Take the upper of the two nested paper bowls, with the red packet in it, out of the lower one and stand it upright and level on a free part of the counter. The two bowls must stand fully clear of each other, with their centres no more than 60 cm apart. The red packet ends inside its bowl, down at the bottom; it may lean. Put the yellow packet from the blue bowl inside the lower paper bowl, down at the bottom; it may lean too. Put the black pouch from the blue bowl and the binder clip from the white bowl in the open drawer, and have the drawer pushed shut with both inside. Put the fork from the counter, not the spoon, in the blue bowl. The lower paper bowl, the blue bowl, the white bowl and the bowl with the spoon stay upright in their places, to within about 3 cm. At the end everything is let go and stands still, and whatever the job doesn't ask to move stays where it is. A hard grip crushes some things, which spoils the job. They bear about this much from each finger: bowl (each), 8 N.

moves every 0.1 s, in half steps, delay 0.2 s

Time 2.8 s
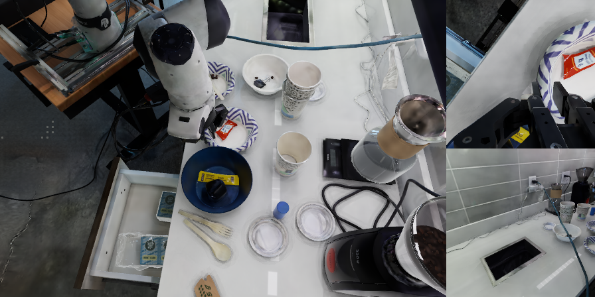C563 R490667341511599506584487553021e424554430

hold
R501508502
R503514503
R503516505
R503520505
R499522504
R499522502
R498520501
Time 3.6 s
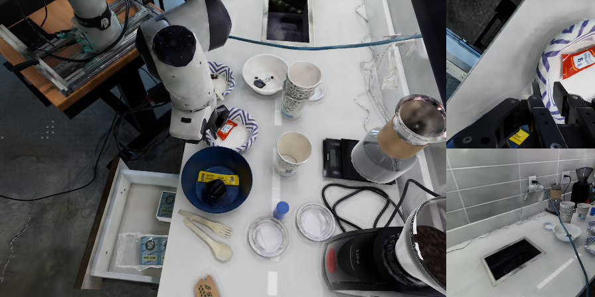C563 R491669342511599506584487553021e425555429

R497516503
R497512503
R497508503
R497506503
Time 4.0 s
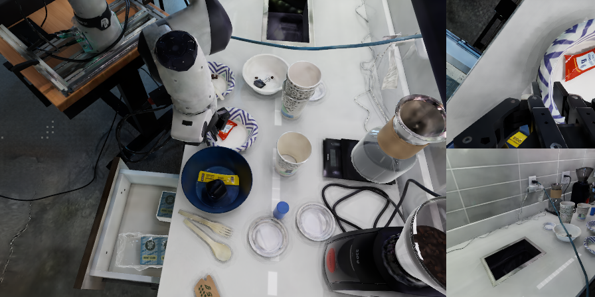C563 R491671342511599506584487553021e425555429

R497506503
R497506503
R497506503
R497504503
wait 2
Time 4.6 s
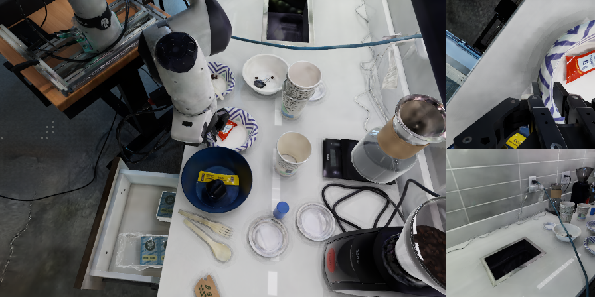C563 R491672342511599506584487553021e425555429

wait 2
R500498500500500500491
R500498500500500500491
R500498500500500500493
hold
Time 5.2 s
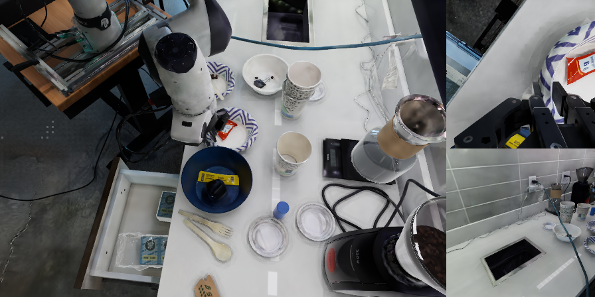C563 R491672342511599506584487553013e425555429

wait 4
R500498500500500500506
R500498500500500500506
R500498500500500500506
hold
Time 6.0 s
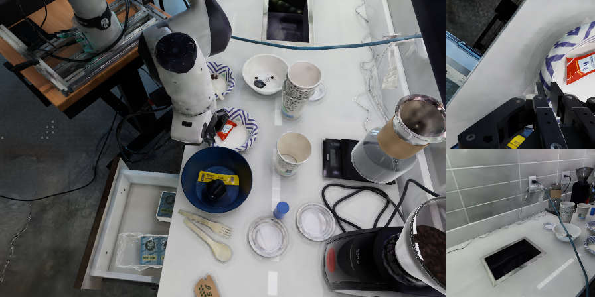C563 R491672342511599506584487553018e425555429

hold
hold
R500498500500500500493
R500498500500500500493
R500498500500500500495
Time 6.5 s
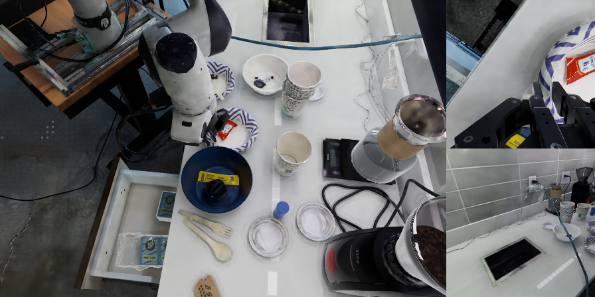C563 R491672342511599506584487553017e425555429

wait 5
R499492504
R500484508
R503468513
R501456519
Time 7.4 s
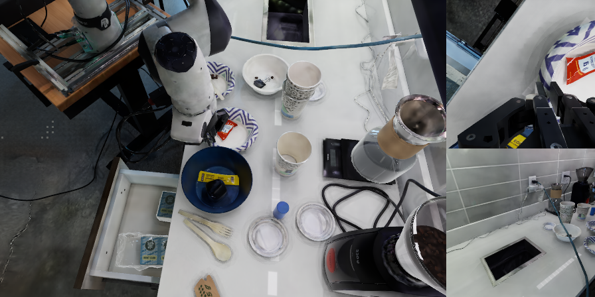C563 R491671342511599506584487553012e425555429

R498442520
R493434519
R487452515503502505500
R486472513502504507500
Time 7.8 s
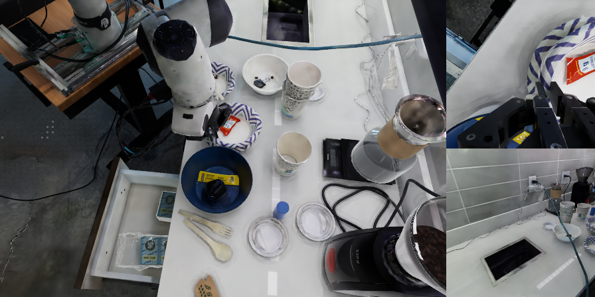C563 R493664343514599506583486554012e423553431

R485492508502504509500
R485504508502504509500
R486506506502504509500
R486506506502504509500
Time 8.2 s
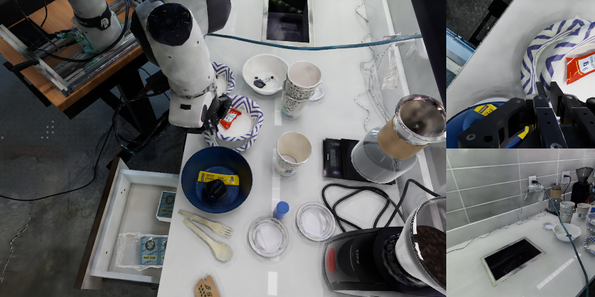C563 R493660343514599506583485554012e422551433

R488506505502502507500
R491504502
R496502501
hold
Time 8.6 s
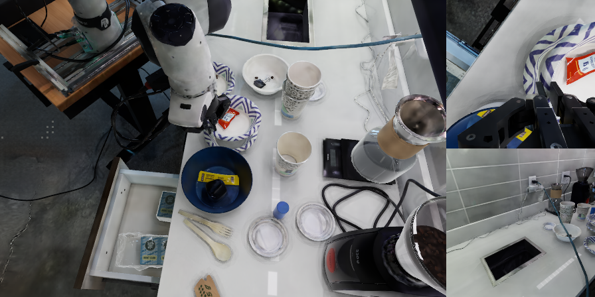C563 R491660344511599507584487553012e422551433

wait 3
R491488516
R483474532
R463450566
R446426595
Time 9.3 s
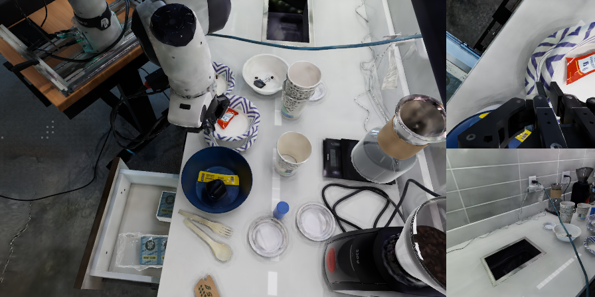C563 R491660345510599507584488553012e420549434

R442416631
R444414657503500497500
R462432678
R481452688
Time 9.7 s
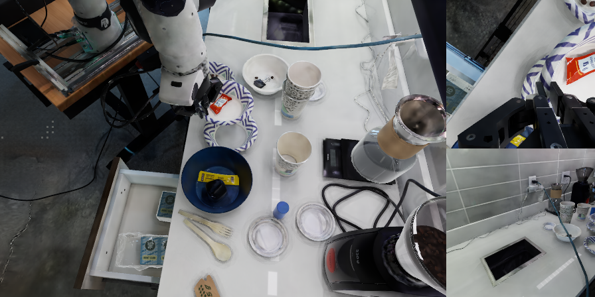C563 R485651358509599507584488552012e413543443

R494470692
R505480688499500496500
R509482681
R512482674496502493500
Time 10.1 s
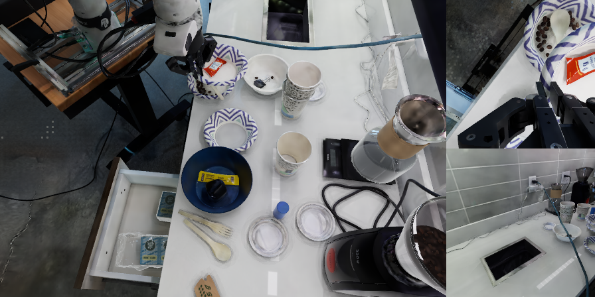C563 R484646385509599511584487552012e400536456

R513486670496502493500
R516490666496502493500
R520500666496502493500
R524508665496502493500
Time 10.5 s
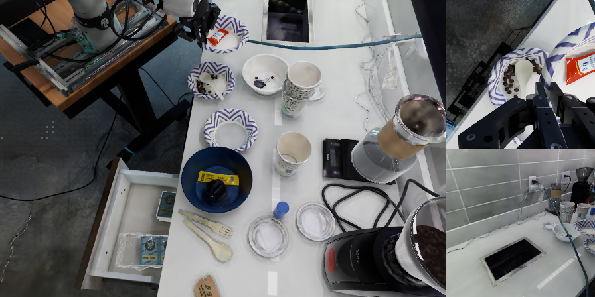C563 R487644414508599512584487553012e389534467

R529516664496502491500
R533520665498504491500
R532530661498504491500
R533538657498504491500
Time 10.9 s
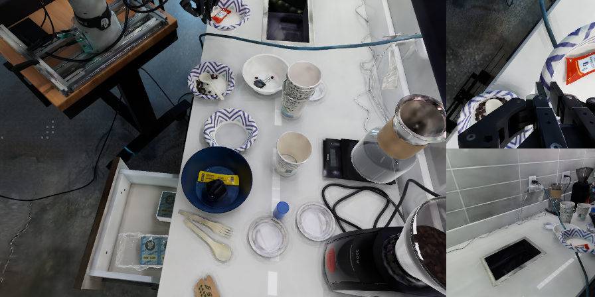C563 R490647436508599511584488553012e384534472

R527572624498504491500
R524602594500504492500
R518616555502504492500
R517622530502504494500
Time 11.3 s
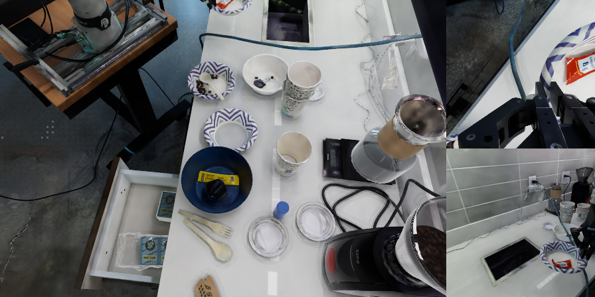C563 R493657459510599509584487553012e387534473

R517600513
R518578509
R521546508
R521522508504502495500
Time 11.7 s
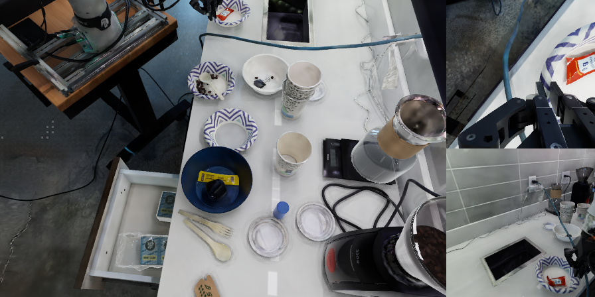C563 R493671460509599509584487553012e394534471

R519506507502502494500
R519498507502500494500
R519498507502500494500
R519498505502500494500
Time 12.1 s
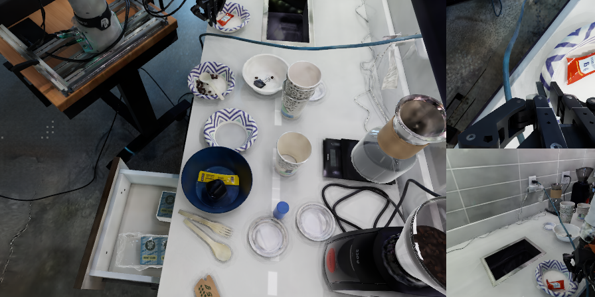C563 R493674460509599509584488552012e399534470

R517498505
R512500501
R509502498
R505502497
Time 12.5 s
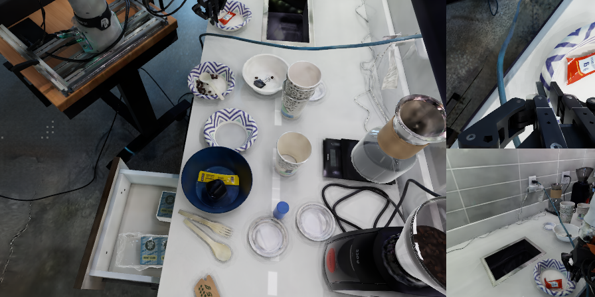C563 R495673462511599509584485552012e399534470

R501502496
R499500496
R499500496
hold
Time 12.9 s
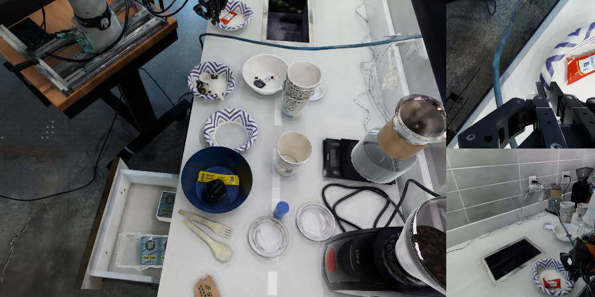C563 R495674462512599510584485552012e400535470

hold
hold
hold
R498498499500500500530
